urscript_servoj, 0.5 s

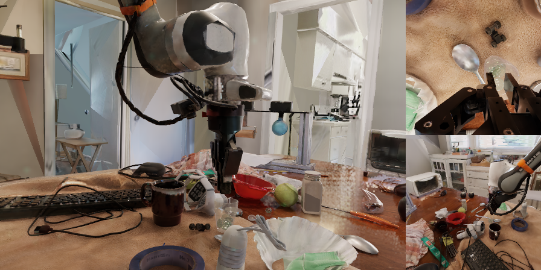R joints -3 20 1 -123 -4 144 30, 577 -24 98, 1 -2 -100, 49 87 -1, 16. Camera 173 -394 249, 67 73 -9, 74 -67 4
servoj([-0.0536, 0.3543, 0.0149, -2.1419, -0.0778, 2.5214, 0.5251])
rq_move(208)

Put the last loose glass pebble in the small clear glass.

servoj([-0.0674, 0.4147, 0.0337, -2.0777, -0.0518, 2.5001, 0.4795])
rq_move(255)
